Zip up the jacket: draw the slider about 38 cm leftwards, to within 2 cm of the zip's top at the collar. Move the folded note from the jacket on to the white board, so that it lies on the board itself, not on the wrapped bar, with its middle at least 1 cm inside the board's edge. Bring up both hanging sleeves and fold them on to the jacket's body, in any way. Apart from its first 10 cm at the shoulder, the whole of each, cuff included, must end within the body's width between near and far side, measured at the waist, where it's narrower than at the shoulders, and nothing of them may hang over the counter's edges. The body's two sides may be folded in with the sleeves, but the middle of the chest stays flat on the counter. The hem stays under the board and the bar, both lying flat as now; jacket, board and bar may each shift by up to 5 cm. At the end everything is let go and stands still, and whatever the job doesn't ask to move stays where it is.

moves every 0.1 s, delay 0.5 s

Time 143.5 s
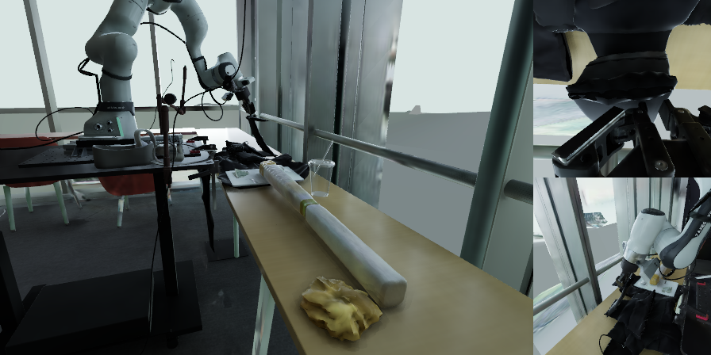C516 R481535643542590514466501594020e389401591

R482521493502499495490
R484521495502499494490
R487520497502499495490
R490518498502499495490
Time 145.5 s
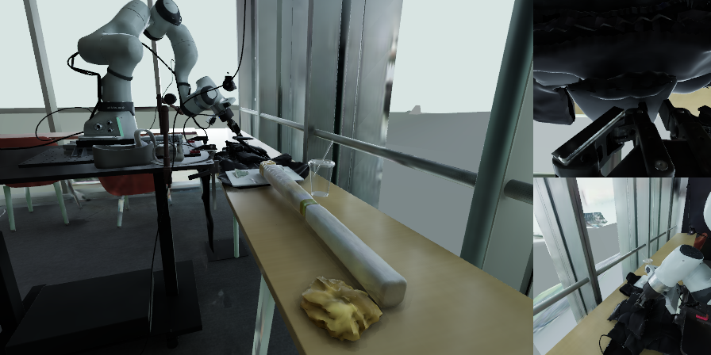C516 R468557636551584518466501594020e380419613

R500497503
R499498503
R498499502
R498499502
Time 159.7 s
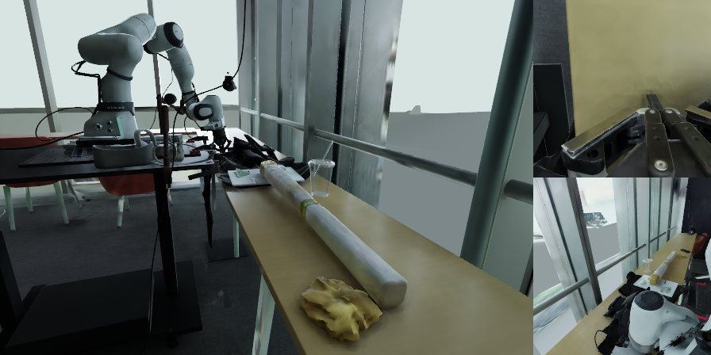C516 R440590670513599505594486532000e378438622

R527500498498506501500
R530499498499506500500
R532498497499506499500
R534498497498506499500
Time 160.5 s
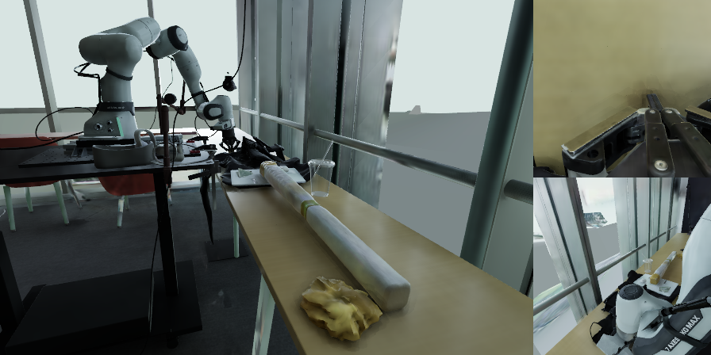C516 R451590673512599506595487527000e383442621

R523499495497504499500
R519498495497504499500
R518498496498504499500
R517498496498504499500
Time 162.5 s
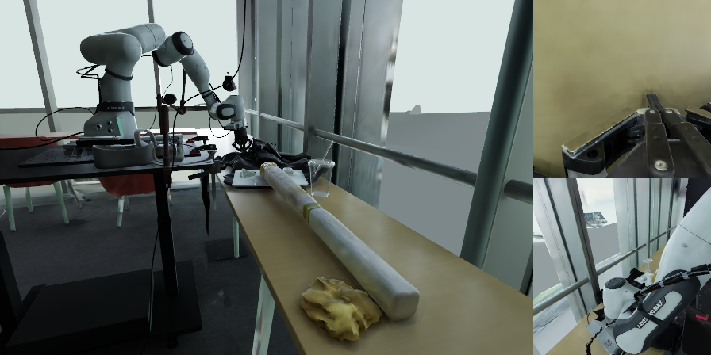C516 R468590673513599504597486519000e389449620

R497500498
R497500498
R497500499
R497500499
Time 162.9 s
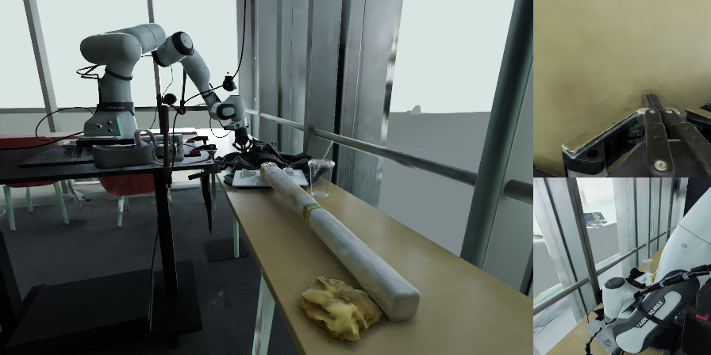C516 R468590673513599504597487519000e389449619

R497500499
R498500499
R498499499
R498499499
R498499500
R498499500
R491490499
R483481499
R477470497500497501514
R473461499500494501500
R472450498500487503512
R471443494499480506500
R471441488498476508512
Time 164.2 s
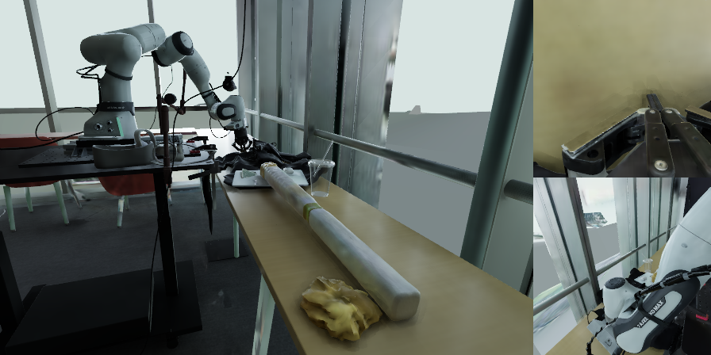C516 R467590671512599503597488519000e388447619

R470441484498474510511
R471450483499473510519
R473459483501472510511
R477469486503472510515
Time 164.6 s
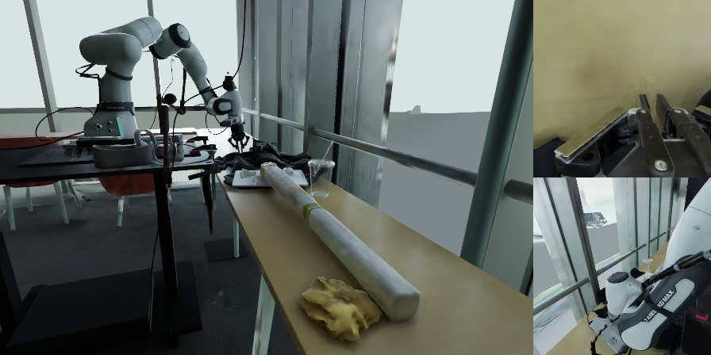C516 R461581668510599501596490526015e386437618

R480477489505472510507
R483481490506472509513
R485483491507472509507
R485485491507471509512
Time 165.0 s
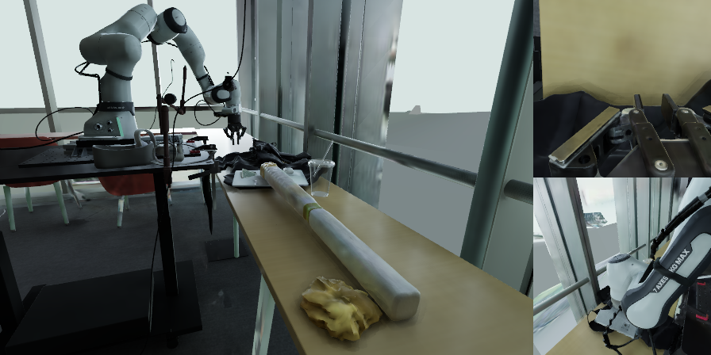C516 R455568661502600498587500549034e385424613

R486485491507471509507
R487485491507472508512
R488485491507472508507
R488486491507472508511
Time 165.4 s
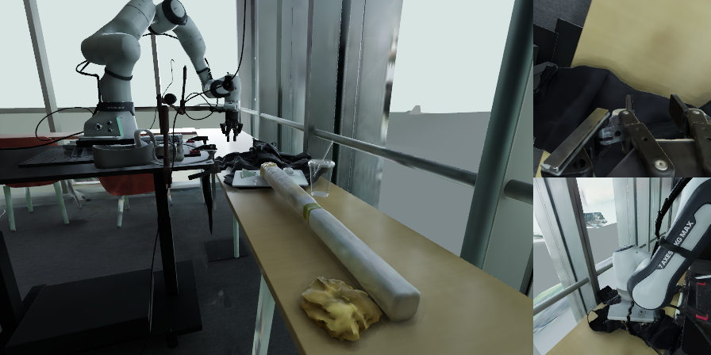C516 R450564655492600500572506570048e388416607

R488486490507472508506
R489486490508473508512
R490486490508473508507
R491486491507474507512
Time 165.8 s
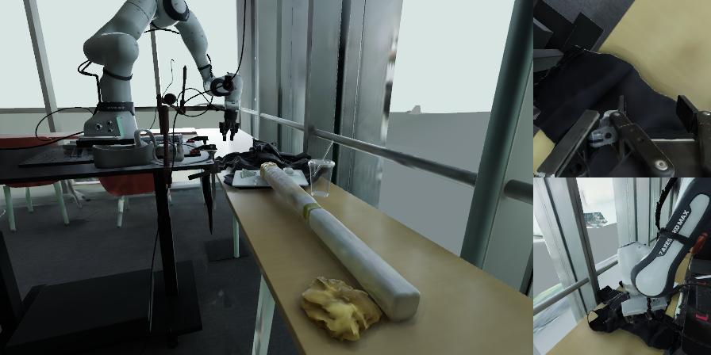C516 R446563648483599500550508586062e392412602

R493487493507477506506
R495488497506480505505
R497489502505486503500
R499489504505488503507
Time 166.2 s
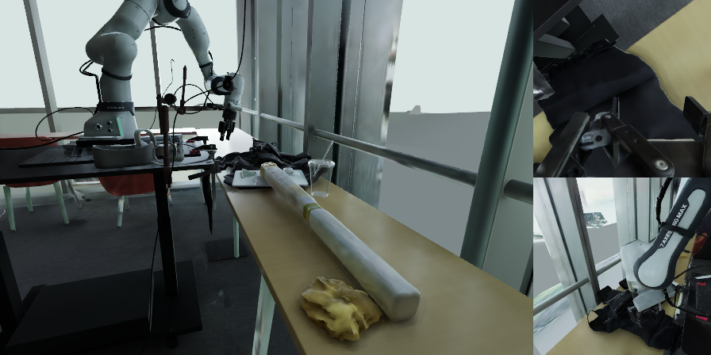C516 R442562642475597499525508597076e395410597

R499490504505489503507
R500490503505488503505
R500490501505488503500
R500490501505489503500
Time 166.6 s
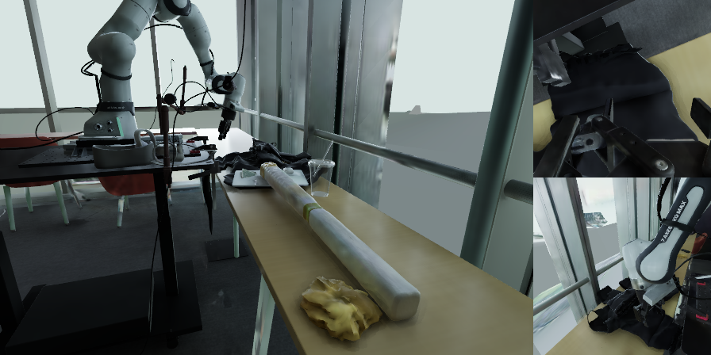C516 R439561637469595496505506600082e397409594

R502490504504492502500
R503490507504495501500
R504491510504496500500
R504491511504497499500
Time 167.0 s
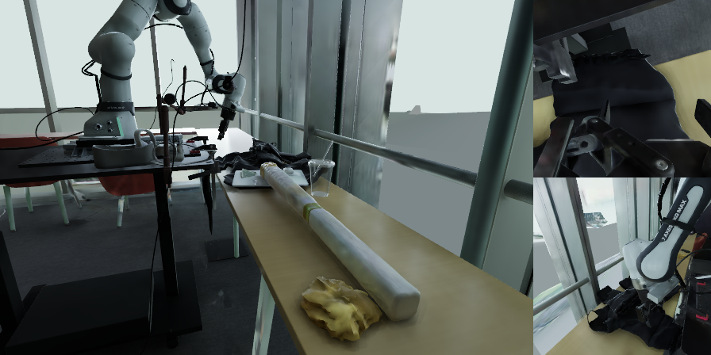C516 R438561635466594494495504600088e397408593

R505491511503498499500
R505491510503498499500
R505493509503499499500
R505495507
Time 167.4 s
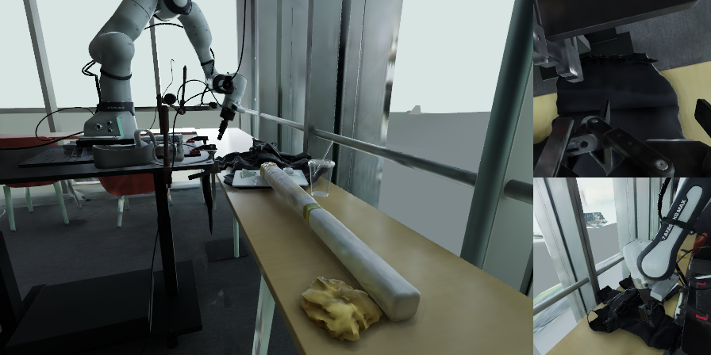C516 R437560633465593493489503599088e398408592

R504498504
R502501502
R501503502
R501503502
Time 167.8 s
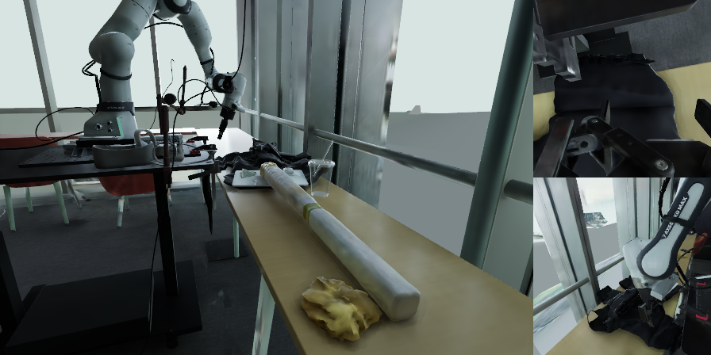C516 R437558635465594495488501599088e397407592

R501503502
R501503502
R501503502
R501503502
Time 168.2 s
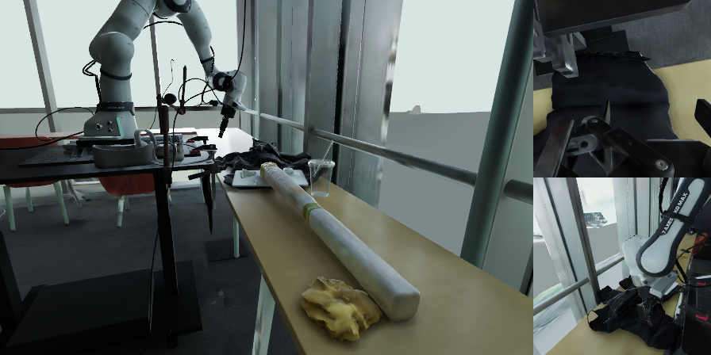C516 R438557636466594496487500599088e397407591

R501503501
R501503501
R501502501
R501502501
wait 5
R495513499500499501500
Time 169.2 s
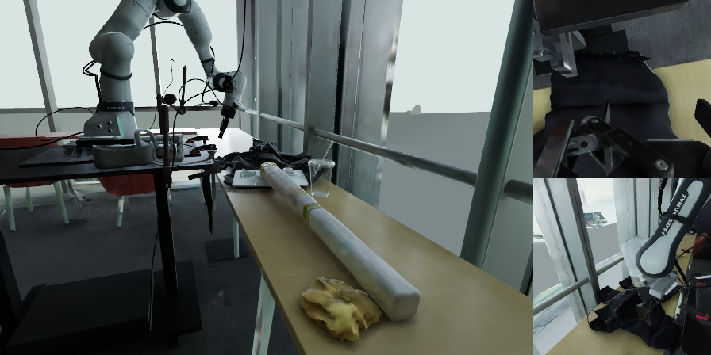C516 R438558636466594495487500599088e398408592

R491527498
R487541497500497502500
R484549497500496503500
R485550497500496503500
R488546499500497503500
R493533501501498502500
R496524502
R498518502
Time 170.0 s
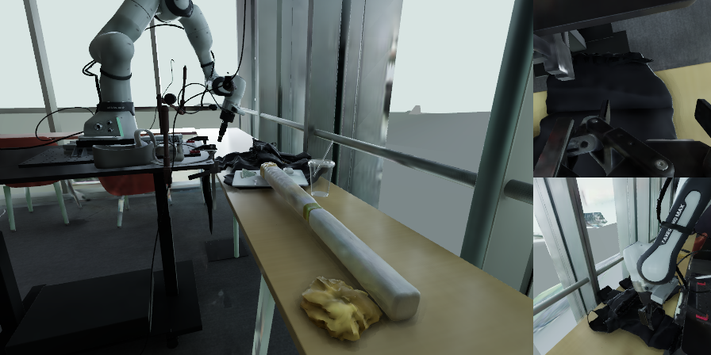C516 R435567635465593494486501599088e400412594

R498515502
R497516501
R498512501
R498512501
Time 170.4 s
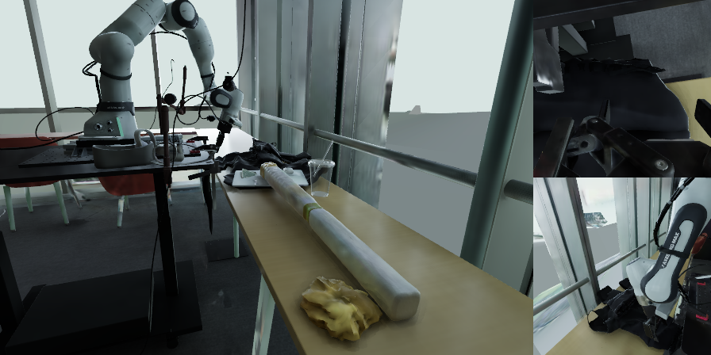C516 R431579634463593493484502599088e403419598

R498511501
R498511501
R498508500
R498508500
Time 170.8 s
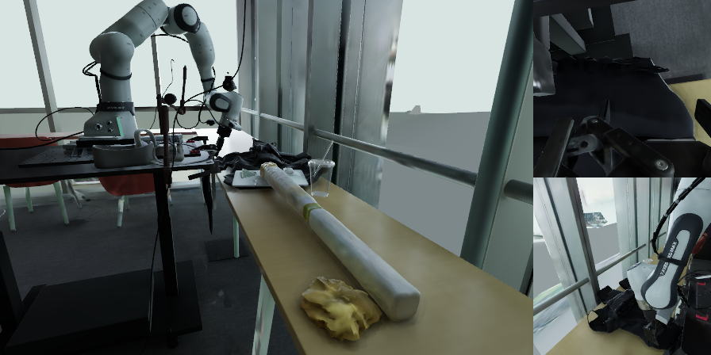C516 R430583634463593493484501599088e405423599

R498508500
R498509501
R498509501
R498507501
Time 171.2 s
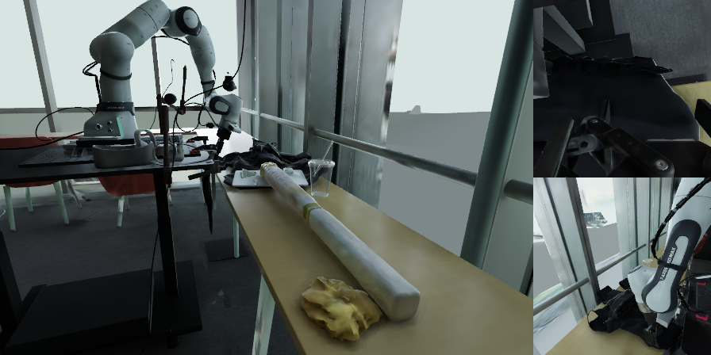C516 R430586634463593493484501599088e405425600

R499504501
R499502501
hold
hold
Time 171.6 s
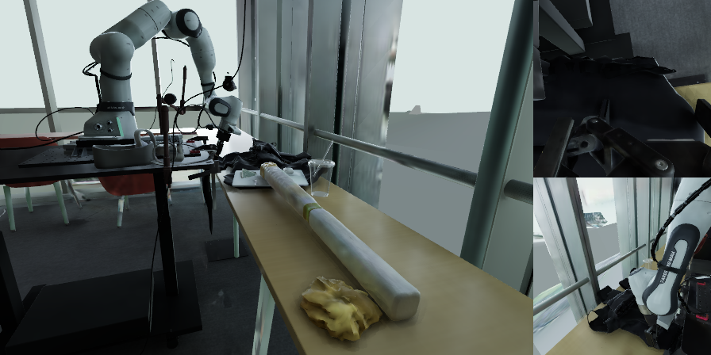C516 R429588634463593493484501599088e406427600

hold
hold
hold
R500500500500499500460
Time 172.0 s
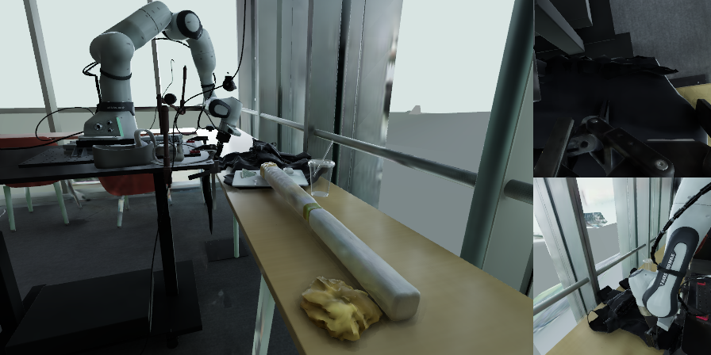C516 R429589634463593493484501599088e406428600

R500500500500500500460
R499500500500500500460
R496500505500499500460
R493499510500499500460
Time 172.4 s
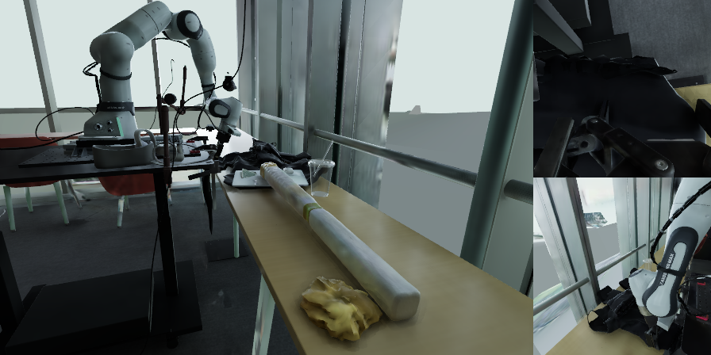C516 R429589634463592494484500599088e407428600

R492499514500499500460
R491499516500499500460
R491499516500499500460
R491499516500500500460
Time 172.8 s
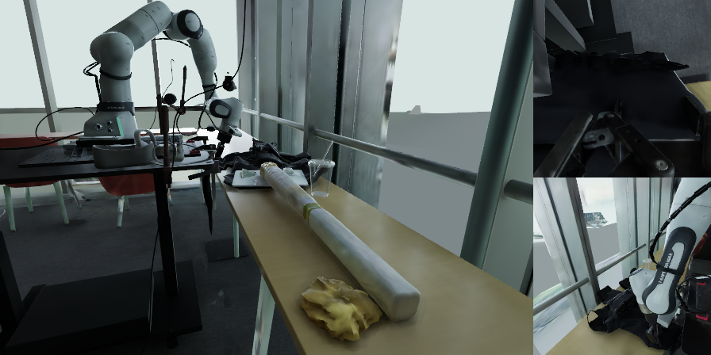C516 R431590631463593493484501599056e407428599

R491499516500500500460
R491499516500500500460
R491499516
R491499516
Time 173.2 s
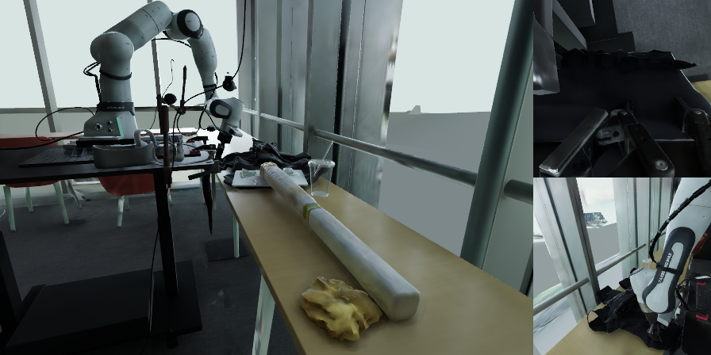C516 R432590630463592493483501599045e408428599

R491499516
R491499516
R491499516
R491499516
R491499516
R491499516
R491499516
R491499516
R491499516
R491499516
R491499516
R491499516
R491499516
R491499516
R491499516
R491494513
R491489510
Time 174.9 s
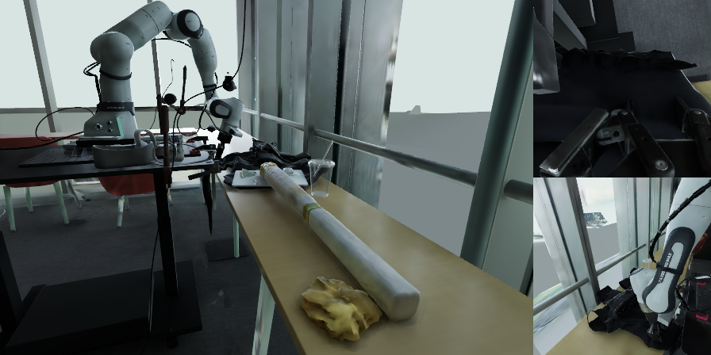C516 R432590630463592493483500599045e407428599

R491484508
R492480505
R492475504
R492470502
R492466502
R493463501
R493462502
R494461502
R494466502
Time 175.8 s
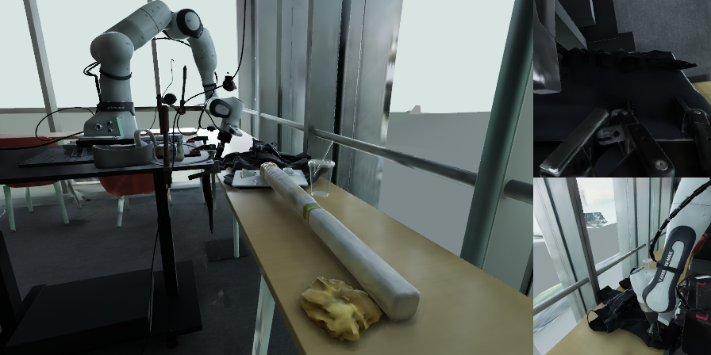C516 R431588630463593493483500598044e407426599

R494470503
R493475503
R493478503
R492480503
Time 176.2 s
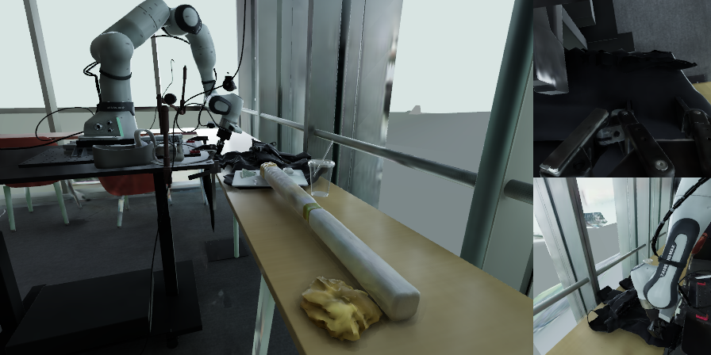C516 R431584630463593494482499598044e406423597

R492481503
R492483503
R491486503
R491487503
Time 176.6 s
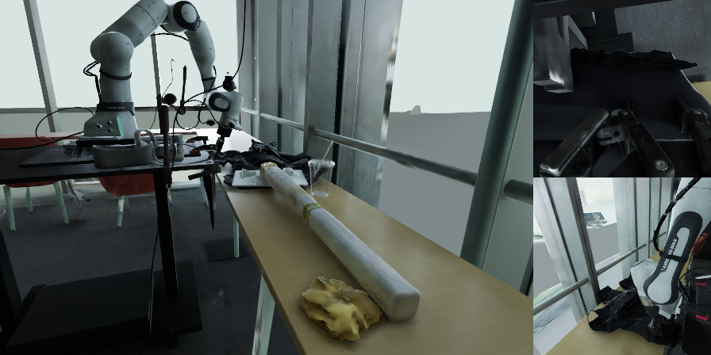C516 R432581630464593494482499598044e405420596

R491488503
R492489503
R492489503
R492489503
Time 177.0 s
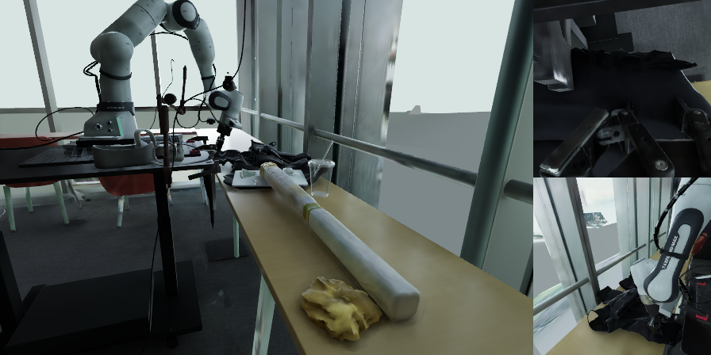C516 R432579629464593494482499598044e405419596

R492489503
R492490503
R492490503
R492490503
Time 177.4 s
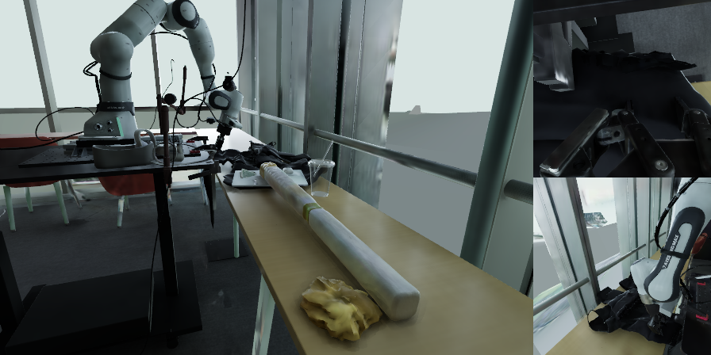C516 R432579629464593494482499598044e404418596

R492490503
R492490503
R492490503
R494486504499502500490
R496482504
R498478504499502499490
R500475504499502498490
R500477504499503498490
R501479504499503498490
R501482504499503498490
R501485505
R501487505
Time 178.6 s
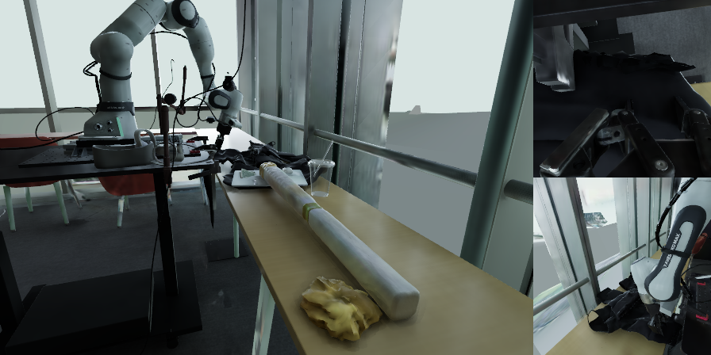C516 R431577629464593494481499598044e404417596

R502487505
R502488505
R501490505
R501492505
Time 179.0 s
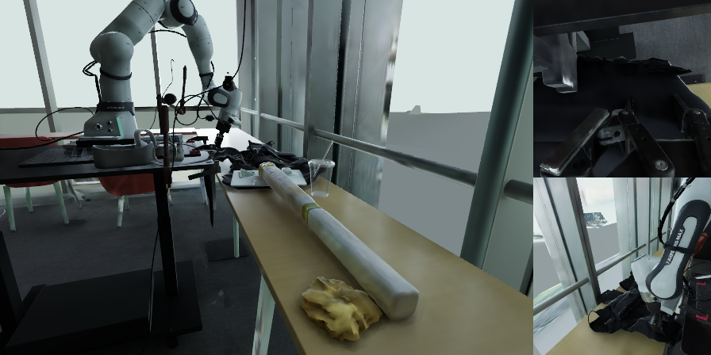C516 R431576629465593493482500598043e402415595

R502493506
R502494506
R502495506
R500498506
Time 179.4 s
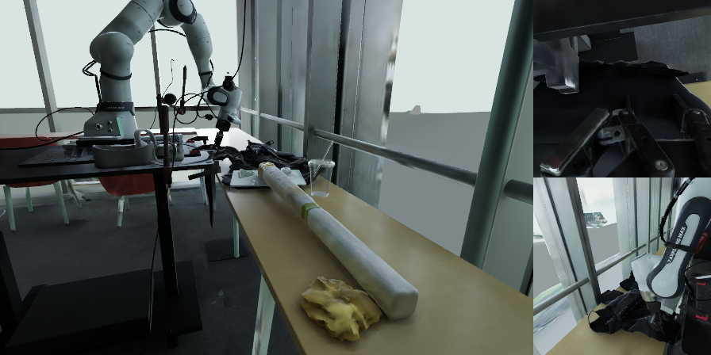C516 R431574629466594493483501599043e402414595

R497503506
R495506505
R494507505
R494507505
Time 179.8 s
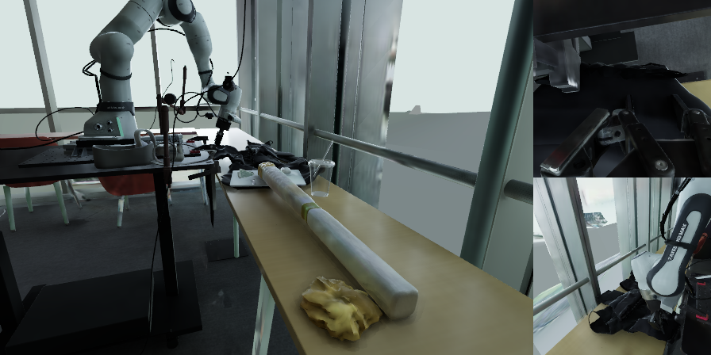C516 R432572629466594493483501599043e401413594

R496513505500500504490
R497520505500500507490
R498526505499500510490
R500532506499500511490
